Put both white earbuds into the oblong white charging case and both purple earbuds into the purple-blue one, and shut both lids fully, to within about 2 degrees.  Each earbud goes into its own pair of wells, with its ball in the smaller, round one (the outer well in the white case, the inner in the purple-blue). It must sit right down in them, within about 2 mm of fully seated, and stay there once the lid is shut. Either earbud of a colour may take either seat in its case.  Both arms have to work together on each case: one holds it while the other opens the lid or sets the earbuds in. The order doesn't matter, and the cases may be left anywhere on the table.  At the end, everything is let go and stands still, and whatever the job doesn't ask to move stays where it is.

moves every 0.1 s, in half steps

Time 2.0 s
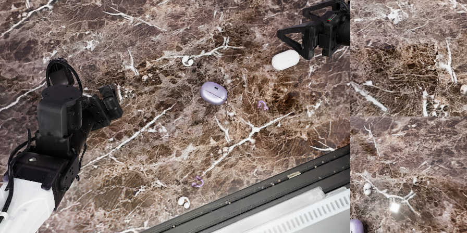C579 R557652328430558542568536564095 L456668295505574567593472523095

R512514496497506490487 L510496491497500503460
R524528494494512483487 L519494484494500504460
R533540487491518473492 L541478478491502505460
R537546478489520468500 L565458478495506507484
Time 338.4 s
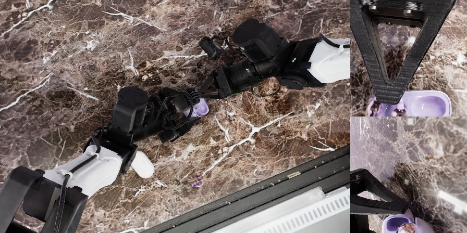C579 R512682298423560478554579528003 L509686292577549540545502411065

R504482506
R502482505
R500488504
R501496503
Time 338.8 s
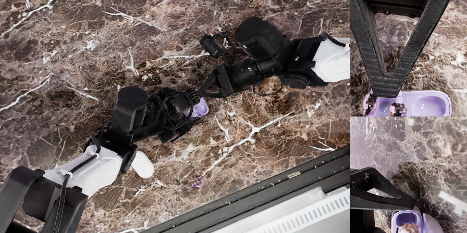C579 R512680298423559478553580529003 L509686292577549540545502411065

hold
hold
hold
hold
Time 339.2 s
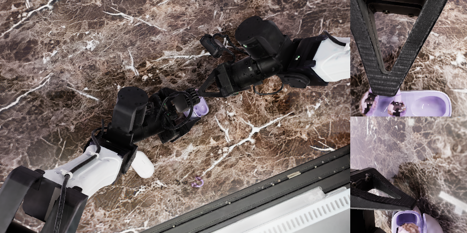C579 R513680299422559478553580529003 L509686292577549540545502411065

R500506500498504499500
R499508502495510496500
R496510500494512493500
R497512497492512493500
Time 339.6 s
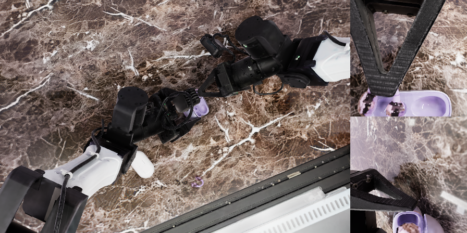C579 R512680299422559478554580526003 L509686292577549540545501411065

R496510499496510494500
R497508497497506497500
R495508496
R495508496
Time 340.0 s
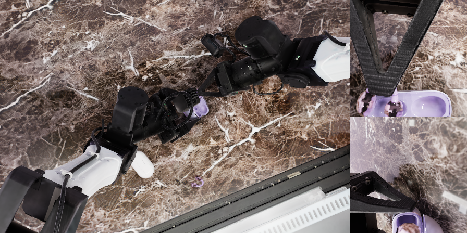C579 R512680299422559479555580524003 L509686292577549539545501411065

R495508496
R495508496
R497508497
R497508497
R498508499
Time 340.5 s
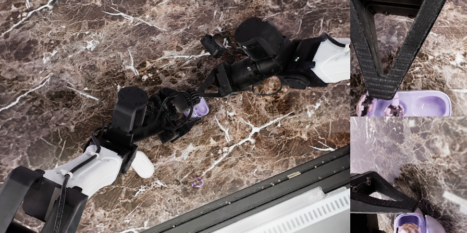C579 R512680298422559479555580524003 L509686292577549539545501411065

R500508500
R502508501
R502508501
R501508498
